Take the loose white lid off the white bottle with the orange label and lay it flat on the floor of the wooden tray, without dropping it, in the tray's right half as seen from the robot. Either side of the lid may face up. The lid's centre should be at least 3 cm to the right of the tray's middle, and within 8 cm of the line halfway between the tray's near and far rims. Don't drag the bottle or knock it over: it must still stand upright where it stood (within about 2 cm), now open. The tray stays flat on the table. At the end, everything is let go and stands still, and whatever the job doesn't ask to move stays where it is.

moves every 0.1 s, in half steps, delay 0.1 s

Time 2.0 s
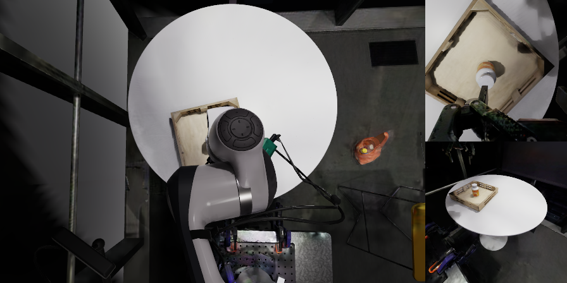C582 R501670266493600496442493419088e528566156

R485556582506462493500
R486554575506464493500
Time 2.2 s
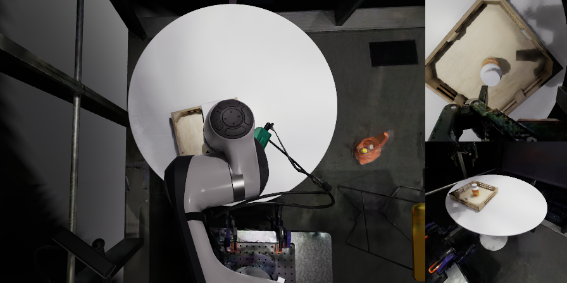C582 R501674270494600496447494415088e526568161

R490540559506472493500
R492534547506476493500
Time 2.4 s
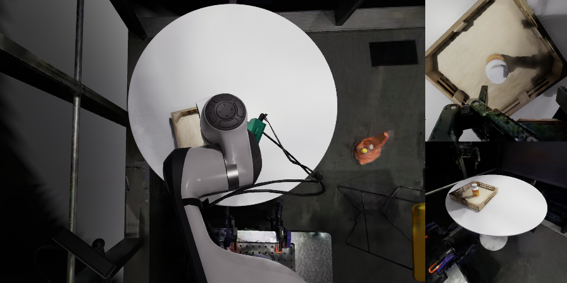C582 R500678274496600497454495411088e525570166

R494528537505478496500
R494526533505480496500
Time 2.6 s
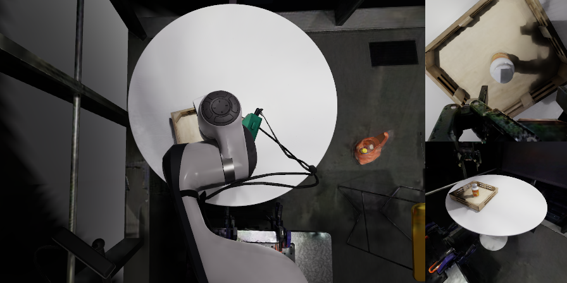C582 R499681277497600497459496409088e524571169

R495524530505482496500
R496520528505484496500
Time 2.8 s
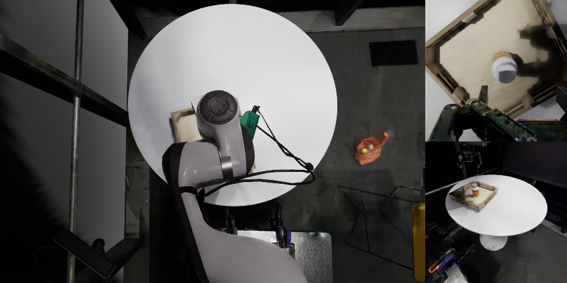C582 R499684278498600497462497407088e524572171

R496518526505486496500
R498514525503488497500
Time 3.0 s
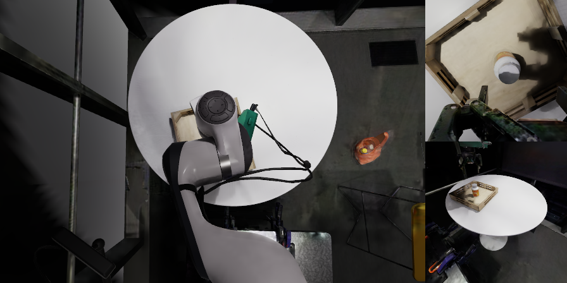C582 R499686279498600498465497406088e523573172

R497514523504488498500
R498514525504488498500
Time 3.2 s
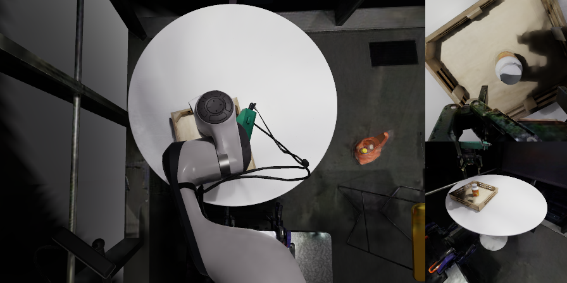C582 R499687280499600498468498405088e523573174

R497512523506490498500
R498506520504492498500
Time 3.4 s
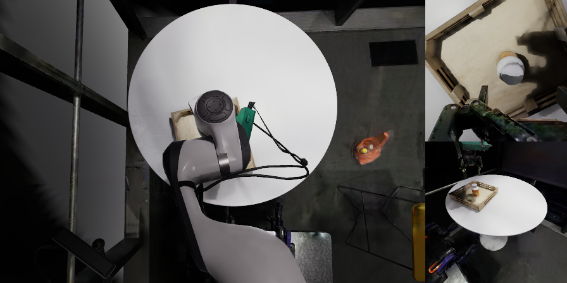C582 R499688280499600498469498405088e523574174

R498500516503494497500
R500496515503494497500
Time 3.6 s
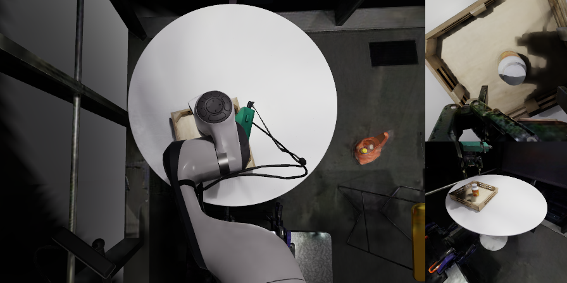C582 R498689281499600499470498405088e522574175

R499496513503494497500
R499496513
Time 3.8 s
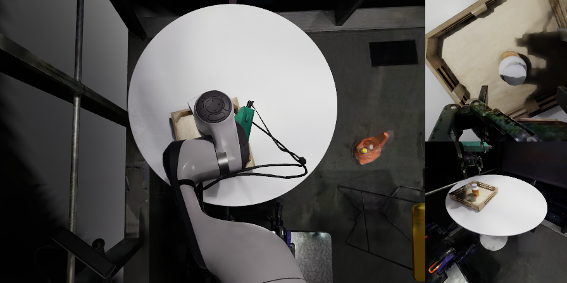C582 R498689281499600499470499404088e522574175

R498498512
R499500507
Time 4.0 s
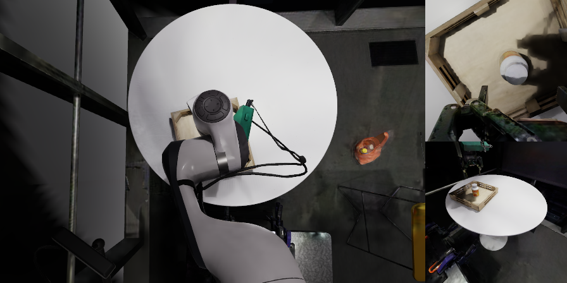C582 R498689282500600499472499404088e522574175

R500500504
hold
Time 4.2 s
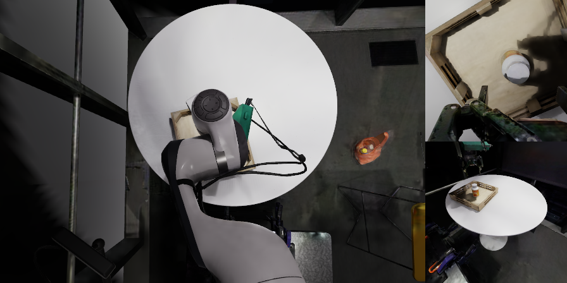C582 R498689283500600500472500404088e522574175

hold
hold
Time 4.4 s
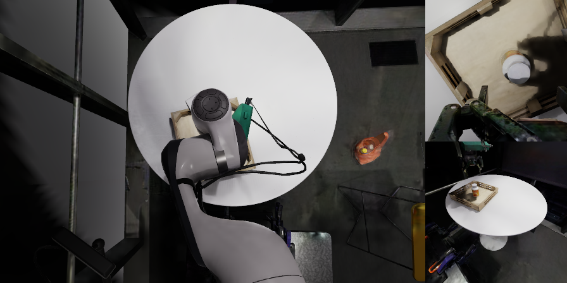C582 R498689283500600500473500404088e522575176

hold
R500518496
R501538491
R502556490
R503564488
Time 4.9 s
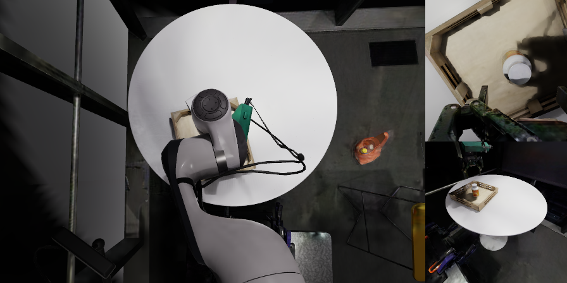C582 R498691283500600500473500404088e522575177

R503560486
R503542486
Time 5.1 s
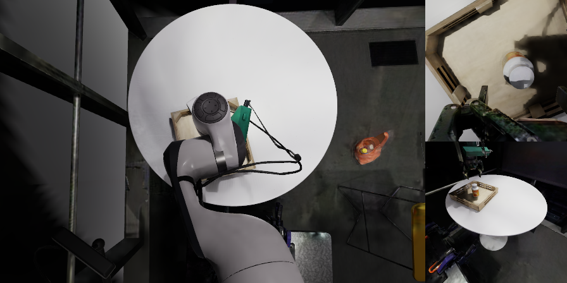C582 R498695283501600500473500404088e521576178

R503530486
R502524488
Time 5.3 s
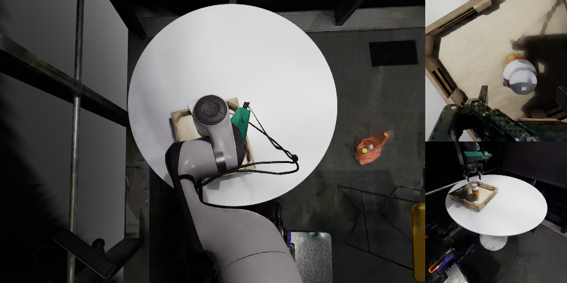C582 R498699283501600499473500404088e521577180

R503522488
R503522488
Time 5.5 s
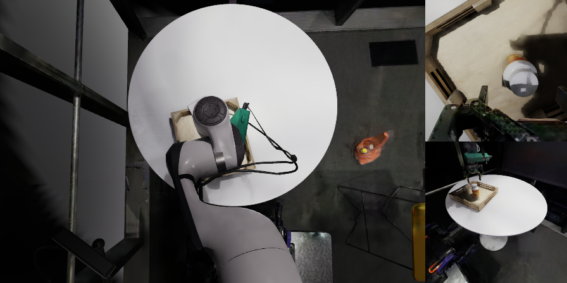C582 R498701283501600499473500404088e521578181

R503524488
R503524488
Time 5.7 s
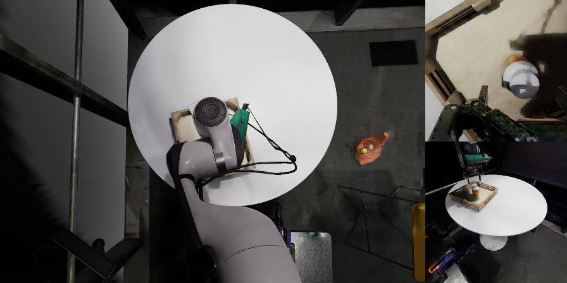C582 R498702283501600499473500404088e521578181

R502524488
R502518488
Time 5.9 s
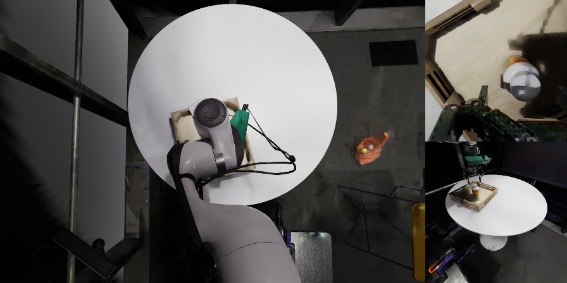C582 R498704283501600499473500404088e521579182

R502510488
R503506488
